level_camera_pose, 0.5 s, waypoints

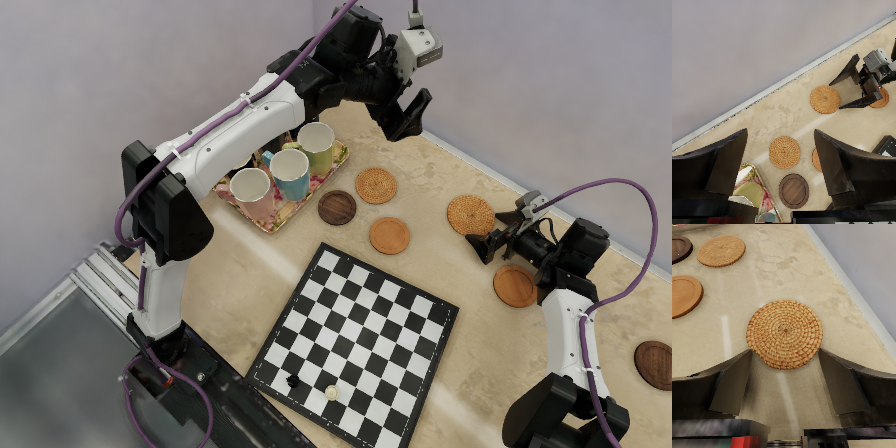R 330 744 336, -55 31 78, 82 0 57, 88. L 128 514 467, 84 47 28, 32 1 -95, 88. Camera 762, -1 91 42, 100 1 0
R583686334445531578582500557088 L532628367584547528532501405088

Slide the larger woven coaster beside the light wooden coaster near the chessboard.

R563688337437531571575500566089 L532628367584547528532501405089
